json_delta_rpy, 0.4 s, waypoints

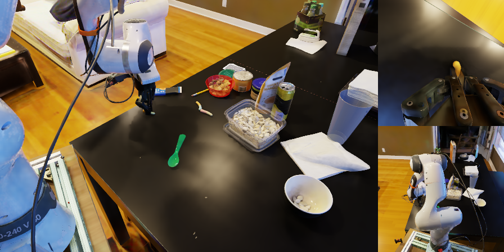R 411 357 15, -1 0 -100, 75 66 -1, 11. Camera 149 -391 623, 38 64 -67, 85 -52 -1

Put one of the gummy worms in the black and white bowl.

{"arm": {"position": {"x": 53.3, "y": -78.6, "z": 108.0}, "rotation": {"roll": -0.2, "pitch": 0.0, "yaw": 0.0}, "grip": 0.00}}
